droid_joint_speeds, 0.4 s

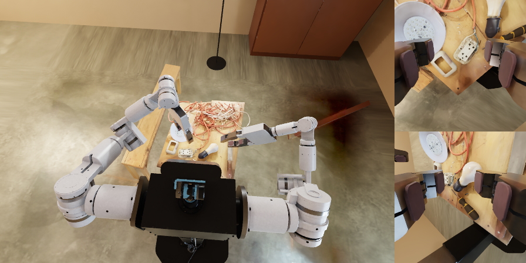R joints 134 -74 81 83 -110 103 31, 457 -165 138, 8 74 -67, -2 -67 -74, 63. L joints -151 -100 142 -91 -56 120 -29, 472 82 165, 0 -14 -99, -79 -61 8, 102. Camera -142 -23 1273, 50 3 -86, 8 -100 1

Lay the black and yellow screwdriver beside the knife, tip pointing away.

[0.14, -0.22, -0.37, 0.09, -0.20, 0.17, -0.23, 0.37, 0.00, 0.00, 0.00, 0.00, 0.00, 0.00, 0.00, 0.01]
